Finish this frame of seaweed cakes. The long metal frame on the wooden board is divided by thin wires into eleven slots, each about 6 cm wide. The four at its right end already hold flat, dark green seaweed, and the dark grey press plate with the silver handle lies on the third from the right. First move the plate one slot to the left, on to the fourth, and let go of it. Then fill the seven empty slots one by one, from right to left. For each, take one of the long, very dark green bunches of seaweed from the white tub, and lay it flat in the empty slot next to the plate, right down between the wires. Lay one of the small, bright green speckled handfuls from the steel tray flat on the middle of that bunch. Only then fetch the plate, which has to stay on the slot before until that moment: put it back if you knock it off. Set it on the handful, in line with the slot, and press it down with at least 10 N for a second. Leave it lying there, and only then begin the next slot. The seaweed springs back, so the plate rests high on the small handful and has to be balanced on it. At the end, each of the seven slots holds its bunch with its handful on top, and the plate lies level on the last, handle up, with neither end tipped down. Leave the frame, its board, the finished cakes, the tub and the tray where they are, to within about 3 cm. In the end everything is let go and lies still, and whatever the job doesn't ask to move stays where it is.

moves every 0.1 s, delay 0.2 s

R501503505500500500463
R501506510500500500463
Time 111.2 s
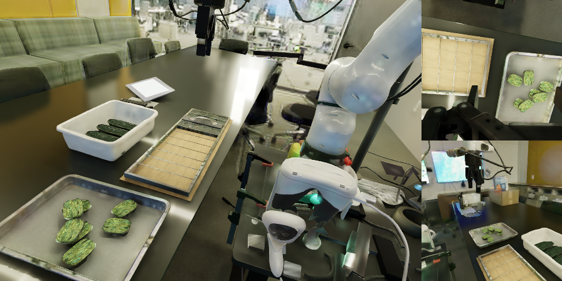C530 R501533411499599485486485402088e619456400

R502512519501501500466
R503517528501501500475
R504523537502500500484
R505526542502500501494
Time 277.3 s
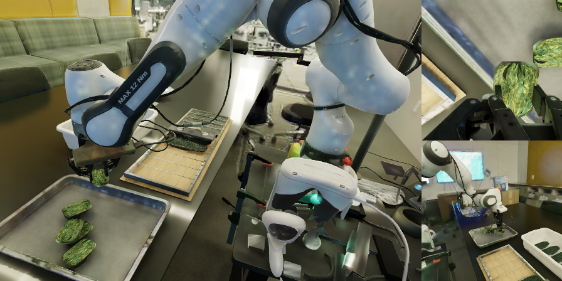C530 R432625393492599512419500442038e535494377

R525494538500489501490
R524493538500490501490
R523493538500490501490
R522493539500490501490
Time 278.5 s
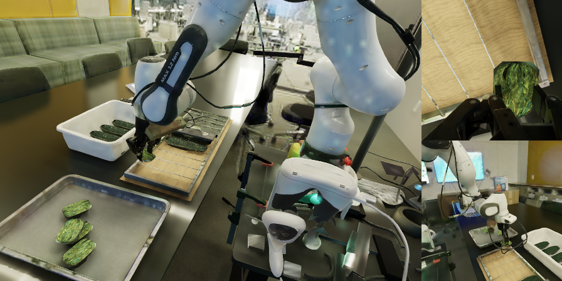C530 R457626427489599510436501423038e540480396

R518493541500490502490
R517493542500490502490
R517494542500490502490
R516494542500490502490
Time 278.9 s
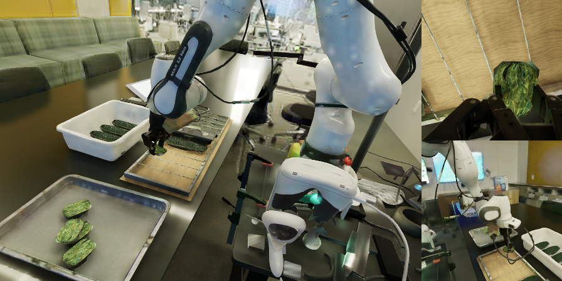C530 R466626440488599508445501417038e542476405

R516494542500490502490
R516494543501490502490
R516494544501490503490
R517494544501490503490
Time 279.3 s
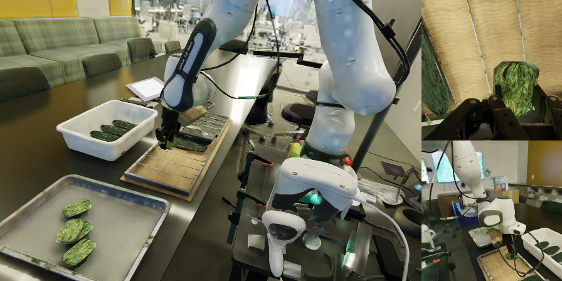C530 R474626452488599507453500412038e544475414

R517494544501490502490
R515494542501491502490
R512494538501492502490
R508495533501493502490
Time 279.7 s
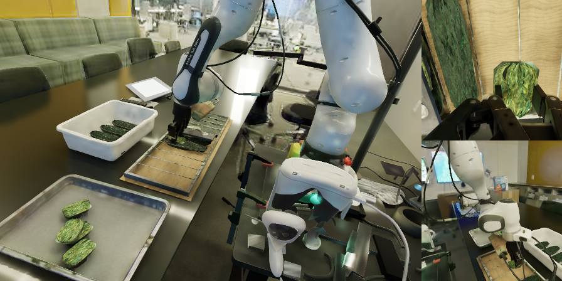C530 R482627464487599505461500408038e548474423

R502495524501495502490
R500495521501496502490
R499495519501497502490
R499495519501497502490
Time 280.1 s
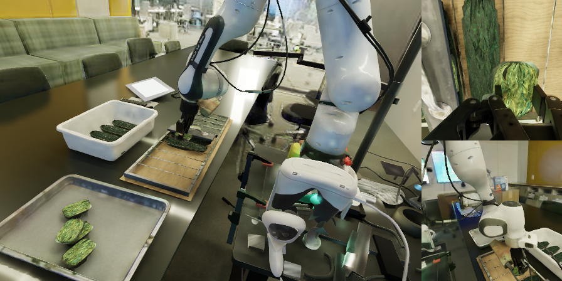C530 R487627471486599504467499406038e550473429

R499495520501497502490
R499495519501497502490
R498495519502498502490
R498495519502498502490
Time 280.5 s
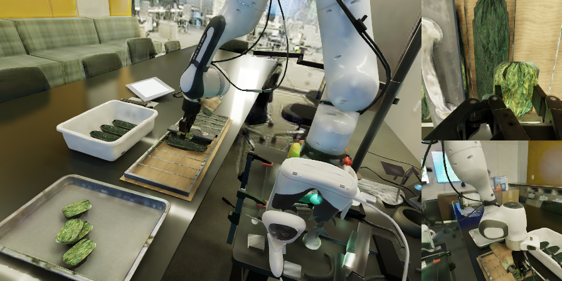C530 R488627474486599503470499405038e552473431

R498495518502498502490
R497495515
R495495513
R494495512
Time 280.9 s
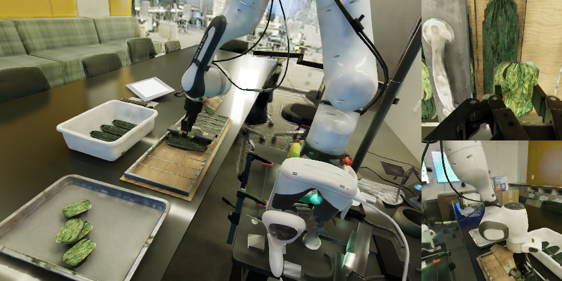C530 R490627477486599504471499404038e552473433

R493495511
R493495511
R493495511
R494495510
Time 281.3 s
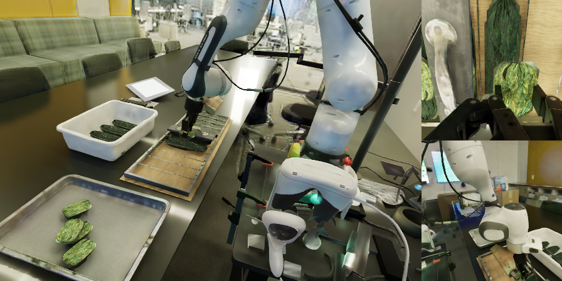C530 R490627477486599503472499404038e553473433

R495497508
R495498505
R496500501
R498501499
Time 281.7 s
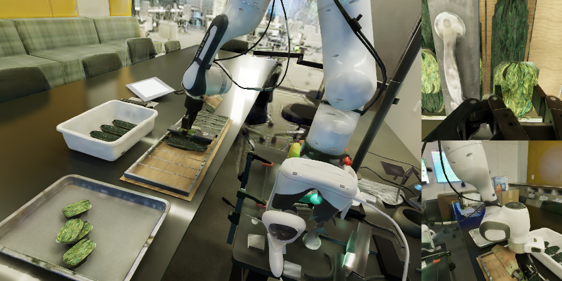C530 R489625480484599505473500404038e554473434

R499502498
R500503499
R500503499
R500503500
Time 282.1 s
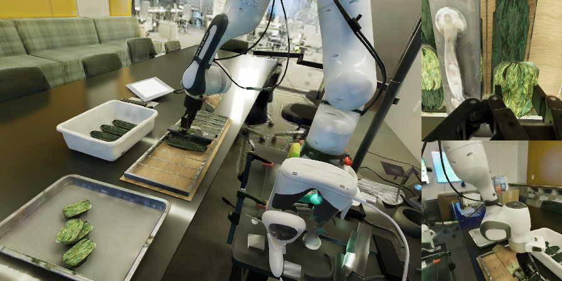C530 R488625480484599505473500404038e554473434

R500503499
R500503499
R500502500
hold
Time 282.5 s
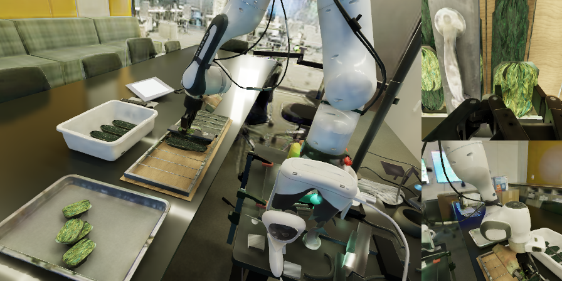C530 R488625480484599505472500404038e554473434

hold
hold
hold
hold
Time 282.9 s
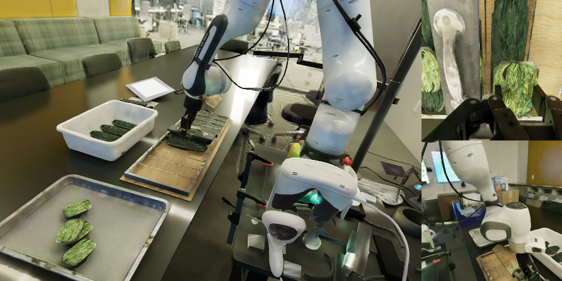C530 R488625480484599505472500404038e553473434

hold
R502509500500500499490
R503517500501499498490
R504521501
R502518502
R501516504
R500513504
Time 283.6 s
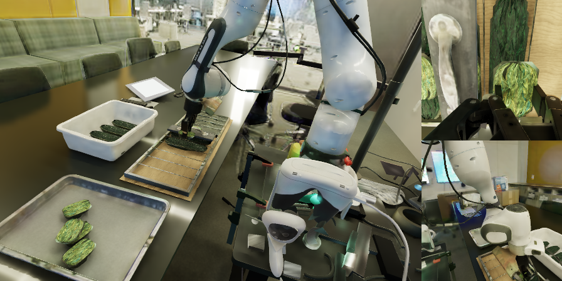C530 R489628479486599504473500404038e552475435

R500511504
R500510504503500500490
R499510504
R499510504
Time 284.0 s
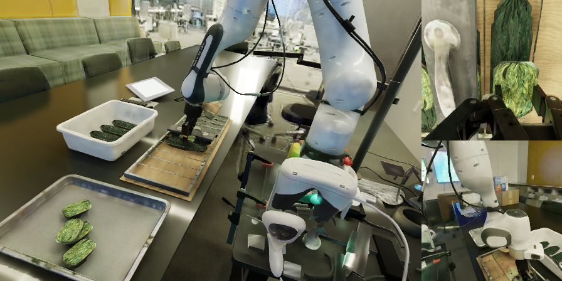C530 R490633479487599504473500404038e549477437

R499510504
R500507504
R500504504
R499502504
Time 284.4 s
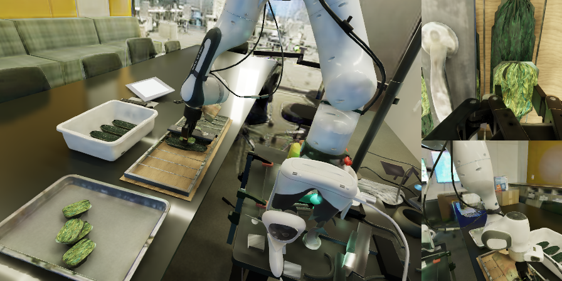C530 R491636479488599504473501404038e548479437

R499500504
R499500503
R500500502
hold
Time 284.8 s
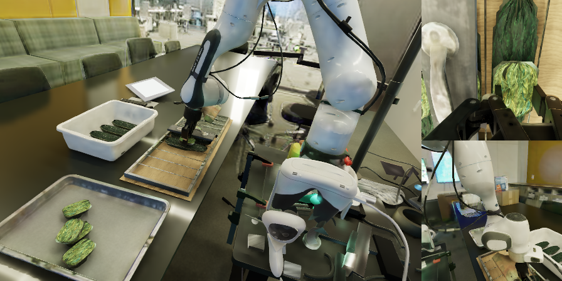C530 R490637479487599505473502404038e547480438

hold
hold
hold
hold
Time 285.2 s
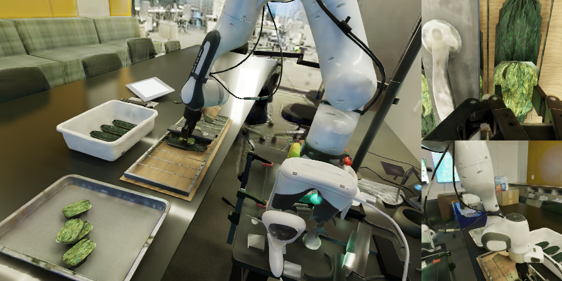C530 R490637480487599506473502404038e547481438

R501499499
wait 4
R501499500500500500514
R501498500500500500510
R501498500500500500510
R500498500
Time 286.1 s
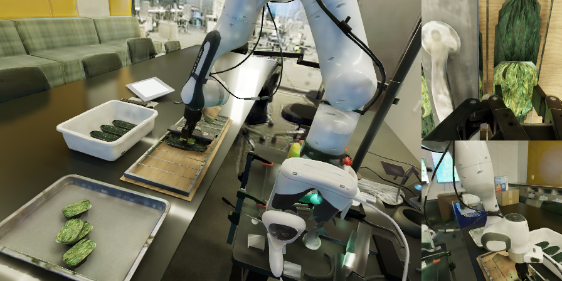C530 R490637480487599506473503404038e547481438

R500492500
R500487499
R500478498
R501471497
